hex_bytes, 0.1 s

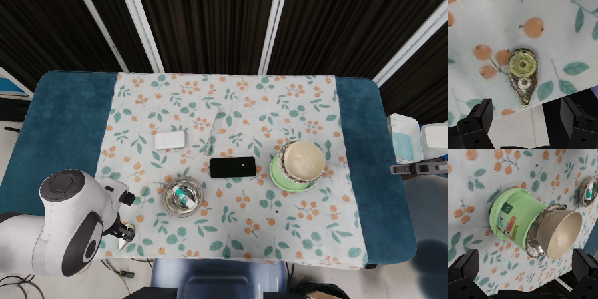R 438 575 175, -70 70 13, -71 -66 -25, 85. L -302 735 32, -8 98 -20, 92 0 -38, 62. Camera 828, 1 93 36, 100 -1 0

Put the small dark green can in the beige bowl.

8008008008008008000008257F58767FE8077E4461
